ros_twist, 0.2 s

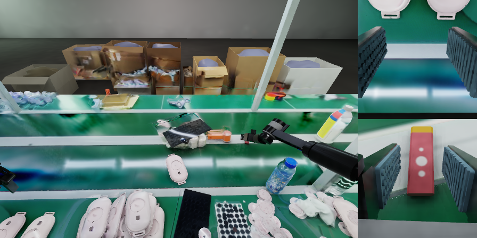R 829 -450 31, 70 -21 -68, -29 -96 0, 36. L 389 608 209, -1 0 -100, -3 100 0, 51. Base. Camera 107 0 736, 80 0 -61, 0 -100 1

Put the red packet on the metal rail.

right_twist: {linear: {x: 0.000, y: 0.000, z: 0.000}, angular: {x: 0.00, y: 0.00, z: 0.00}}
right_gripper: {position: 0.042}
left_twist: {linear: {x: 0.000, y: 0.000, z: 0.000}, angular: {x: 0.00, y: 0.00, z: 0.00}}
left_gripper: {position: 0.053}
cmd_vel: {linear: {x: 0.000, y: 0.000}, angular: {z: 0.00}}
